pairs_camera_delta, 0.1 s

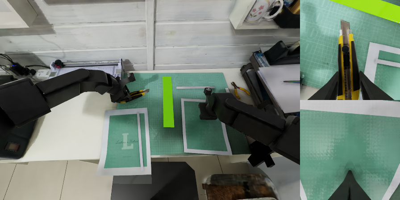R 261 83 635, 0 48 88, 100 -1 0, 0. L -104 -22 638, 50 29 82, 31 83 -47, 36. Base. Camera 612, -1 -49 -87

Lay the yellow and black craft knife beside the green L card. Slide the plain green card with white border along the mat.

R: position x=+0 y=-1 z=+7 rotation rx=-0.6 ry=+0.6 rz=+0.3 | L: position x=-19 y=+8 z=+17 rotation rx=+0.7 ry=+3.0 rz=+7.7 grip=-36 | base forward=+0 left=+0 turn_left=+0.0
